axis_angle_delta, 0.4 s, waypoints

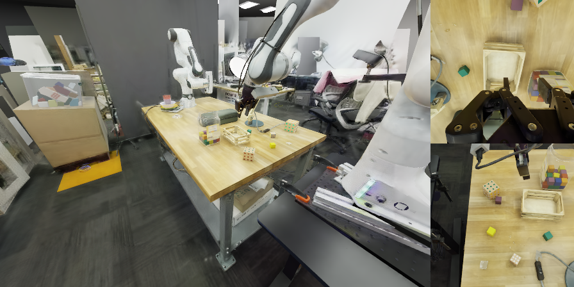R 556 -4 197, 28 -1 -96, 10 99 2, 47. Camera 14 572 461, 71 -51 -49, -59 -81 -3

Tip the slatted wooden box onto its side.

position: 6.6 1.5 -9.2; rotation: -0.28 -0.91 -0.31 10.5; gripper: 4.8
